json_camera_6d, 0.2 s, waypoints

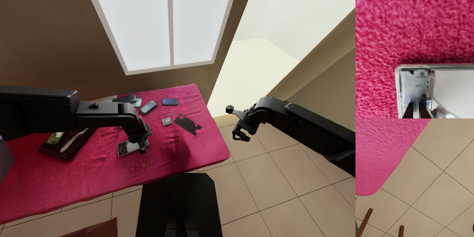R 292 55 500, -2 53 85, 61 -67 42, 99. L -181 110 567, -2 53 85, -93 31 -21, 5. Base. Camera 563, 1 -53 -85
{"right": {"position": [0.292, 0.055, 0.500], "rotation": [-0.788, -0.531, 0.311, 0.615, -0.665, 0.423], "gripper": 0.099}, "left": {"position": [-0.181, 0.110, 0.567], "rotation": [0.377, 0.791, -0.482, -0.926, 0.312, -0.212], "gripper": 0.005}, "base": [0.000, 0.000, 0.000]}

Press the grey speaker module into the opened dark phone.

{"right": {"position": [0.292, 0.055, 0.500], "rotation": [-0.789, -0.530, 0.312, 0.615, -0.666, 0.423], "gripper": 0.099}, "left": {"position": [-0.177, 0.111, 0.555], "rotation": [0.369, 0.783, -0.501, -0.929, 0.301, -0.215], "gripper": 0.005}, "base": [0.000, 0.000, 0.001]}
